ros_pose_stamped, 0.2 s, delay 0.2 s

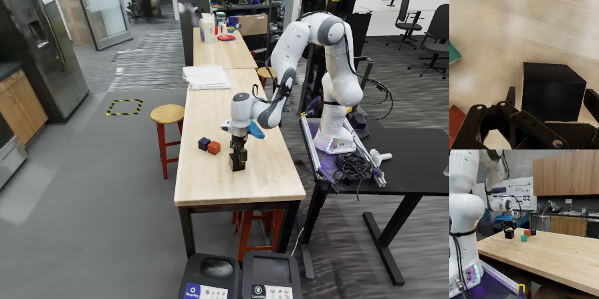R 475 203 49, -1 1 -100, -35 94 2, 88. Camera 492 1149 873, 4 -78 -63, -100 -6 0
pose: {position: {x: 0.4746, y: 0.2032, z: 0.0486}, orientation: {x: 0.179, y: -0.984, z: -0.008, w: 0.003}}
gripper: {position: 0.0878}

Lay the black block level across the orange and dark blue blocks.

pose: {position: {x: 0.4819, y: 0.2043, z: 0.0419}, orientation: {x: 0.170, y: -0.986, z: -0.001, w: 0.004}}
gripper: {position: 0.0482}
